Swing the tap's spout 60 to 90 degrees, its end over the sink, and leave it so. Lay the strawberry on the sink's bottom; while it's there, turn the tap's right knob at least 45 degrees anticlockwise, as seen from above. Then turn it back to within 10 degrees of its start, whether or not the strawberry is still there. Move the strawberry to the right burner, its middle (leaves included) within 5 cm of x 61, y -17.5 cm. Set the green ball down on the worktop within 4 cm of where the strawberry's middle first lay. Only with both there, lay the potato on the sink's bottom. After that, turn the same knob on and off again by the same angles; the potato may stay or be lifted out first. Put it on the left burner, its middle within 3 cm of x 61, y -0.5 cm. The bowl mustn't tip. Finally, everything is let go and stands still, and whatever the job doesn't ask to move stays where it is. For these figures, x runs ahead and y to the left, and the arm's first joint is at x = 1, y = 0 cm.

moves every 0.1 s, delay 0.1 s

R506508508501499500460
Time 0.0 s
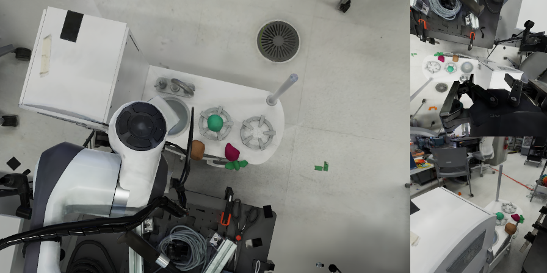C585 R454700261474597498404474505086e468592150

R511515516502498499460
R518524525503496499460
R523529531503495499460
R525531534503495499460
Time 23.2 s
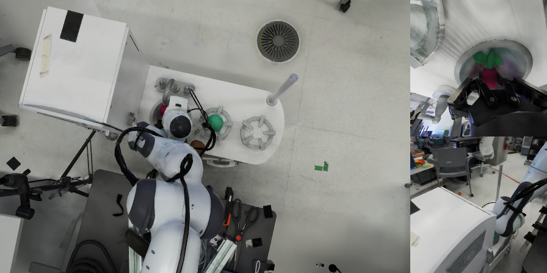C585 R462845299479595524419497442043e483692224

R507511486498498498490
R506511486498498498490
R506511486498498498522
R506511486498498498522
R506511486498498498522
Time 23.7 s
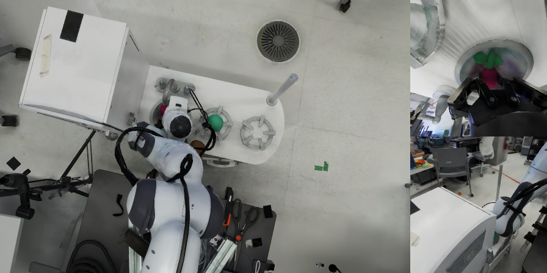C585 R462845299479595524419497442046e483693224

R505508488498498498515
R502502495499499498505
R500496502
R500496502
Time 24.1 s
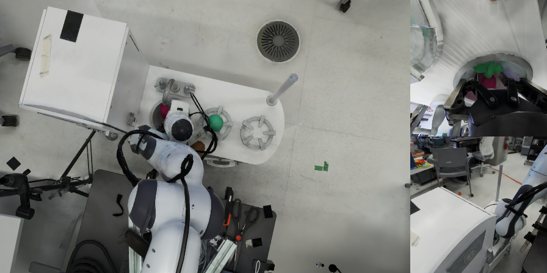C585 R464849295480596522419497441065e483694223

R500496502
R499496502
R499496501
R499496501
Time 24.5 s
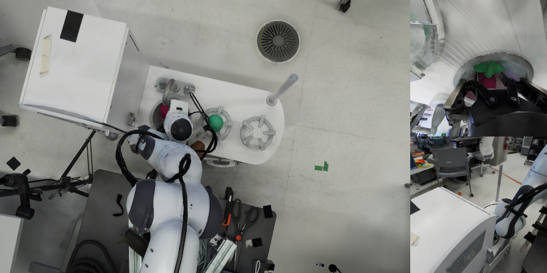C585 R464849295481596522420498440065e482694223

R500497500
R500498498
R500499497
R500499497
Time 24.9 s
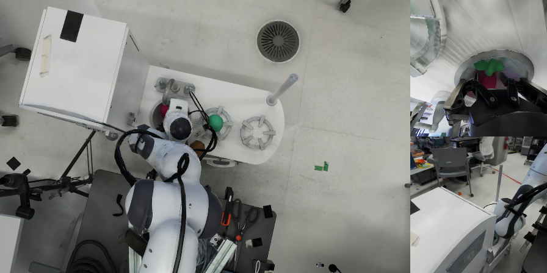C585 R464848296481596523420499440065e482694224

R499499497
R499499498
hold
hold
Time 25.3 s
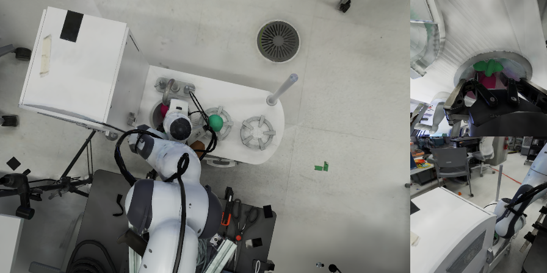C585 R464848295481596522419498441065e482693224

hold
hold
hold
R503489498
R505478495
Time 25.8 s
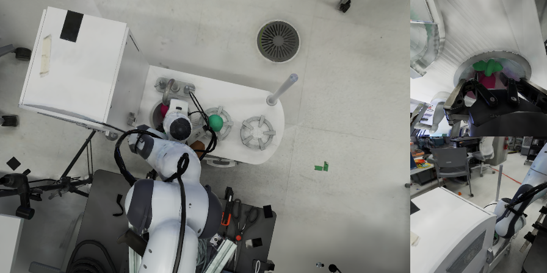C585 R464847295481596522419498441065e482692224

R509460492
R512445489500499501500
R522438495501495499481
R529436502501490497481
